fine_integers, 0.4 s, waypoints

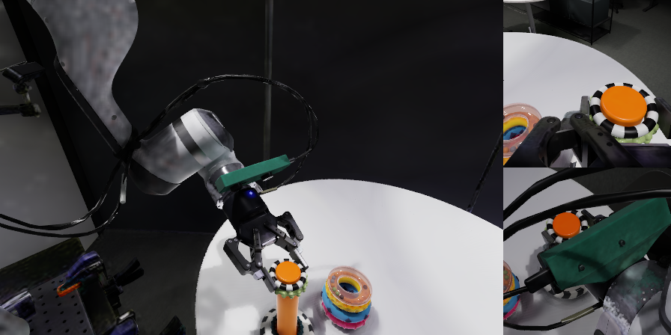R 426 -323 180, -14 -89 -43, -99 15 0, 64. Camera 196 -486 533, 60 65 -47, 73 -69 -1
42594,-32265,17979,13910,-16110,8797,6414

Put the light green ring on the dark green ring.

42899,-32557,9581,13896,-16099,8825,4588
